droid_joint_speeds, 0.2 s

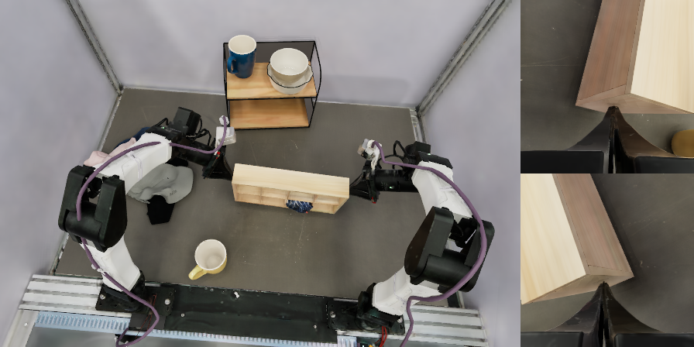R joints -13 96 68 -60 -61 -69, 313 -250 140, 22 84 -49, 87 -40 -29, 0. L joints -16 104 75 -37 60 41, 330 79 141, -4 -89 -46, -93 -14 34, 0. Camera -83 -14 921, 48 1 -88, 7 -100 2

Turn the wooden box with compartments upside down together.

[-0.22, -0.82, -0.80, 0.18, -0.15, -0.42, 1.00, -0.14, -0.89, -1.00, 0.84, -0.20, -0.07, 1.00]
